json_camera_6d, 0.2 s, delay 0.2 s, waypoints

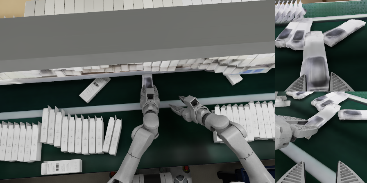R 202 57 1285, -43 -26 86, 77 -60 20, 60. L 64 -23 1375, 1 -56 83, 100 -1 -2, 44. Camera 1313, -2 -35 -94
{"right": {"position": [0.202, 0.057, 1.285], "rotation": [-0.468, -0.753, -0.463, 0.772, -0.603, 0.201], "gripper": 0.060}, "left": {"position": [0.064, -0.023, 1.375], "rotation": [-0.021, -0.829, -0.559, 1.000, -0.013, -0.018], "gripper": 0.044}}

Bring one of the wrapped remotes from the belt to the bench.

{"right": {"position": [0.202, 0.057, 1.285], "rotation": [-0.467, -0.753, -0.463, 0.770, -0.604, 0.207], "gripper": 0.062}, "left": {"position": [0.068, -0.014, 1.382], "rotation": [-0.021, -0.828, -0.560, 1.000, -0.015, -0.014], "gripper": 0.039}}
